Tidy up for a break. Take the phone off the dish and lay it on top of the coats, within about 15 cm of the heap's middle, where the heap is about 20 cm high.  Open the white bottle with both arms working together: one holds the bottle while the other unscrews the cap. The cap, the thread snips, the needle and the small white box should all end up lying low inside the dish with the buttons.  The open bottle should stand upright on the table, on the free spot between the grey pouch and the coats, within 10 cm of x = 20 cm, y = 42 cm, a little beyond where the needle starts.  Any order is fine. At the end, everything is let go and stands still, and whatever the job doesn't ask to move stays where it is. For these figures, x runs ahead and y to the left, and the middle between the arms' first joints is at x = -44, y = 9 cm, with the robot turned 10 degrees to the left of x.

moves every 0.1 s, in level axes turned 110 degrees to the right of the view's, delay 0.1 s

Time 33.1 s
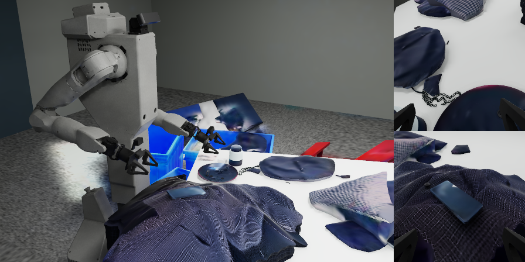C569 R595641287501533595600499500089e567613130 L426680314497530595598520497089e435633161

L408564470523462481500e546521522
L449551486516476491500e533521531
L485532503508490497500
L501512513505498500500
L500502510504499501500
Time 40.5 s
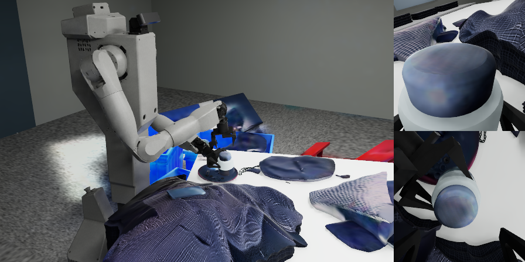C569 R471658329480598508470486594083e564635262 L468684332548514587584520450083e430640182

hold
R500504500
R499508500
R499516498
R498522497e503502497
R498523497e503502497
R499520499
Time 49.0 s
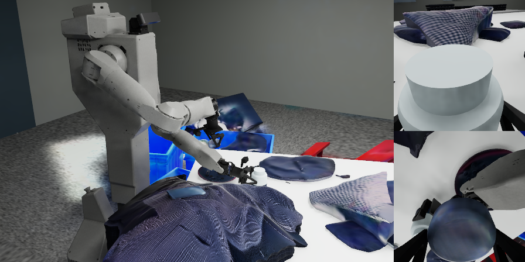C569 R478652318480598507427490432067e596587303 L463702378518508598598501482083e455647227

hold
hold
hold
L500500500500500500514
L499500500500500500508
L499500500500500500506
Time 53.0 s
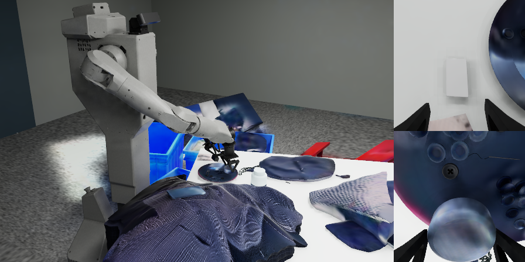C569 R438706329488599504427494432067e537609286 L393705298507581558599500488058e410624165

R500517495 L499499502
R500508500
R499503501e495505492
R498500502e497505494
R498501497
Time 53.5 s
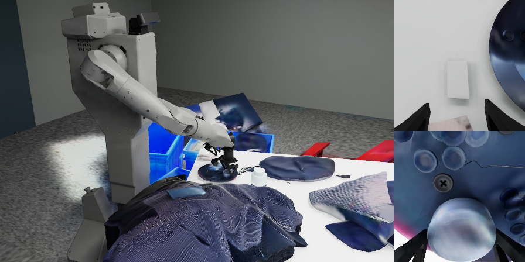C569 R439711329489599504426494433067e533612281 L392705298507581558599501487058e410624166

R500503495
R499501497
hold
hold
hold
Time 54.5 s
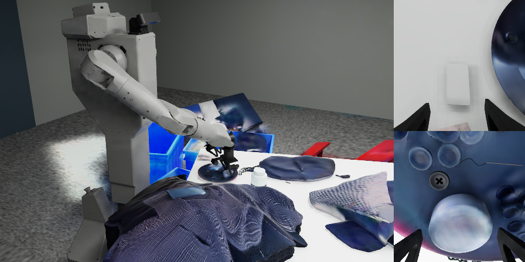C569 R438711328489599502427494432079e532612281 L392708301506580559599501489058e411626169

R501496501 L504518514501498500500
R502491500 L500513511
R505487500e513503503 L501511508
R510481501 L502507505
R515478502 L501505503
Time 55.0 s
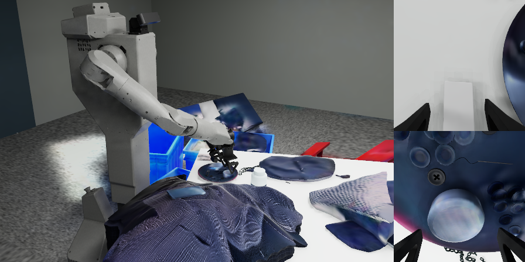C569 R438706327489599503427494432079e536613282 L393714306506580560600501490058e413630175

R521474502 L501502501500500500462
R526471503e540491521 L502502499499500500462
R526472505e537486523 L502502498499500500477
R523472511 L502501499
R516480509 L502501499
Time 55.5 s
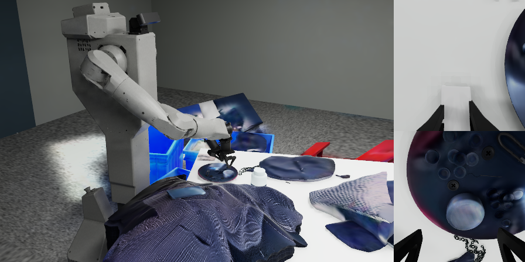C569 R447694325490599501427493432079e551611289 L393715307505580560600501490024e413631176

R510487504e514487513 L501501499
R506495502e507489510 L501502499500500500506
R502497501 L501501499
R499496504 L502501499
hold
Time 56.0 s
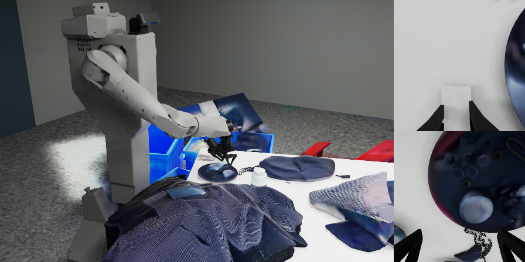C569 R451690327490599501427493432079e557607293 L393715307505580560600501490024e413631176

hold
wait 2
R503497501 L501497500
R507495501 L502493500
R516490502 L504485499
R525486504e527487512 L505477500500498500500
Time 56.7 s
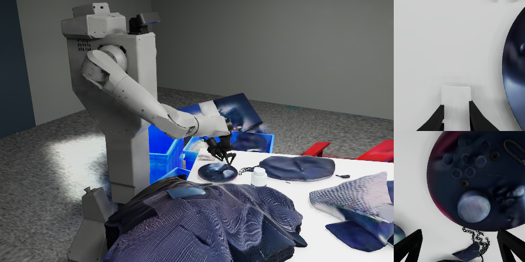C569 R452688326489599502427493432079e559607294 L394714307505580560599501490024e414631175

R533482502e536483514 L511477497500493500500
R537478501 L517479497501488500500
R536480489 L532488494501482499500
R534485479 L542496492501478498500
R529489468 L543499491501475498500e585521494
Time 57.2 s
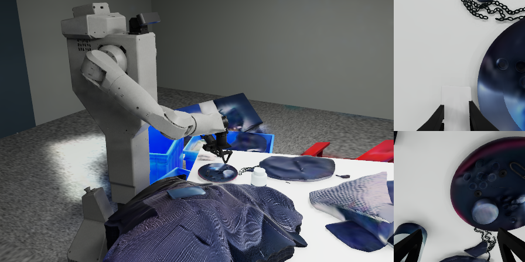C569 R467679323489599503427494432079e576602297 L401705306494580560600502507024e426634170

R527492461 L546499491501472498500e596519498
R526493456 L545502492501473498500e590515502
R525494454 L544505493501474498500e584511504
R524495456 L538511495501481498500e562507505
R524495458 L531517497501487498500e540504504
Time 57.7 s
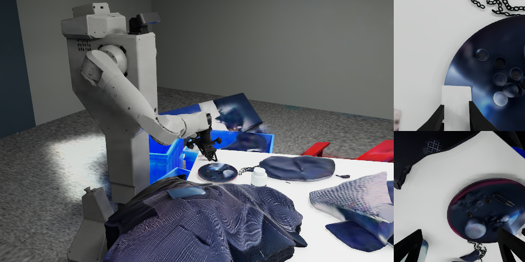C569 R480674302489599504427494432079e592603294 L416708301475580555592503539024e453640168

R520495464e523516480 L519516499500494498500
R517496470e519518478 L501512499
R512500476 L487503499
R509502483 L491501500e485499499
R504500494 L494501500500500501520e485499498
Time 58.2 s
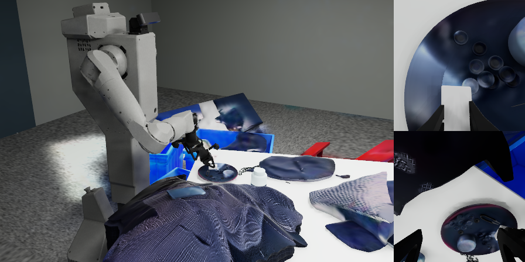C569 R487673288489599501427493432079e600608288 L423713301474580554590500544024e462640169

R501498501e501504496 L493500500500501501520
R501500502e501504496 L492499500500500501513
L495499500
R502502497 L496499500
R502502498 L496500500
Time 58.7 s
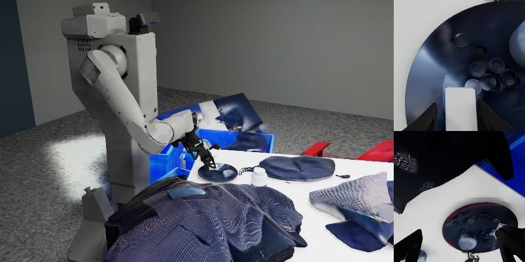C569 R487672289489599502426493433079e601608287 L423713302474580554590500543042e458640169

L497499500
hold
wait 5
L501497499
L502494497
L504485494501500501500
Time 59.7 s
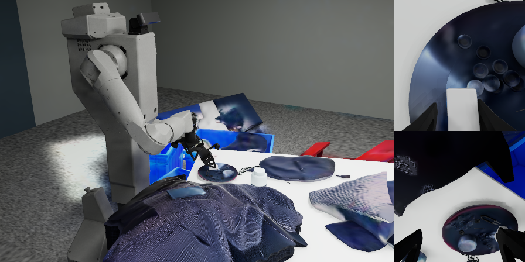C569 R487672288489599502426493433079e601609286 L422712301474580554590500543042e458640169

L505478490
L507470486503502501500e491488474
L508465485506503502500e488484469
L507466485507504503500
L504468485506504504500
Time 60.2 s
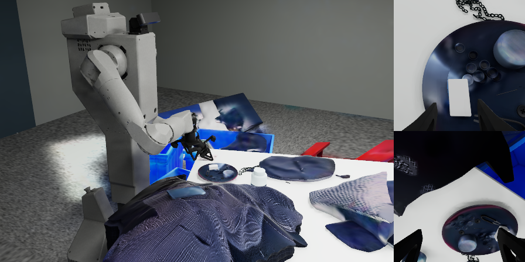C569 R487672288489599502426493433079e601609286 L424697296473574561591500541042e456635159

L505477490505503503500
L504484494503502502500
L504495496
L503499499
hold
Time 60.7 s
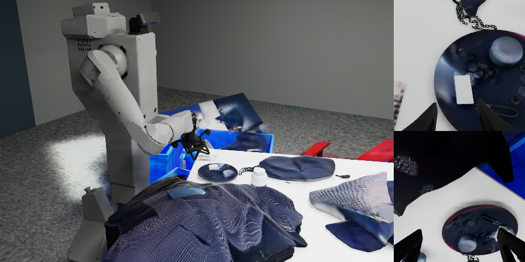C569 R487672288489599502426493433079e601609286 L425690293472571565592501538042e454631152

hold
hold
hold
hold
hold
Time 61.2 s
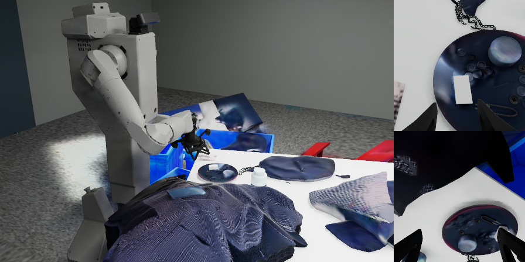C569 R487672288489599502426493433079e601609286 L425690293473571565592501538043e454631151

hold
hold
hold
hold
hold
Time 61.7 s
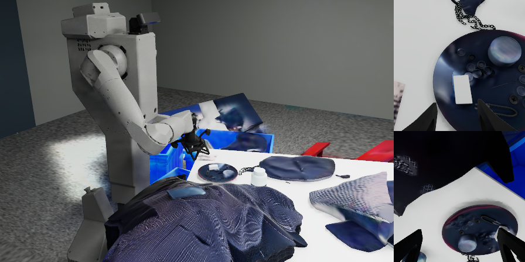C569 R487672288489599502426493433079e601609286 L425690293473571565593501538043e454631151

hold
hold
hold
hold
hold
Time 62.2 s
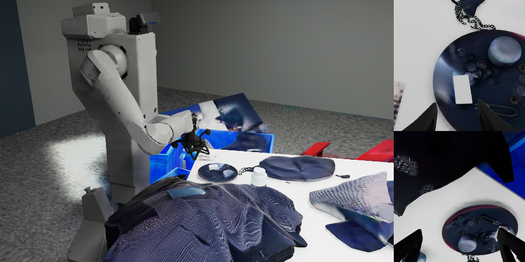C569 R487672288489599502426493433079e601609286 L425690293473571565593501538043e454631151

done
